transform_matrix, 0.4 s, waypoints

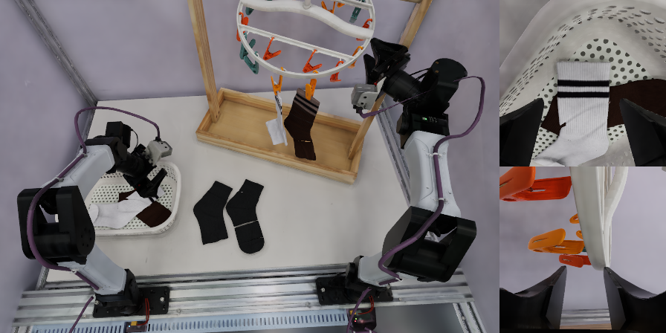R 456 -332 427, 78 62 5, -8 1 100, 42. L 336 289 64, 23 -28 -93, -77 -63 0, 85. Camera -126 -29 888, 52 -1 -85, -5 -100 -2
right matrix: -0.616 -0.075 0.784 0.456 0.786 0.013 0.618 -0.332 -0.056 0.997 0.051 0.427; gripper: 0.042
left matrix: 0.588 -0.775 0.232 0.336 -0.722 -0.632 -0.282 0.289 0.365 -0.002 -0.931 0.064; gripper: 0.085

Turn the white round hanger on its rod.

right matrix: -0.619 -0.170 0.767 0.453 0.769 0.064 0.636 -0.321 -0.157 0.983 0.091 0.454
left matrix: 0.590 -0.774 0.230 0.335 -0.722 -0.633 -0.281 0.290 0.363 0.000 -0.932 0.063; gripper: 0.086
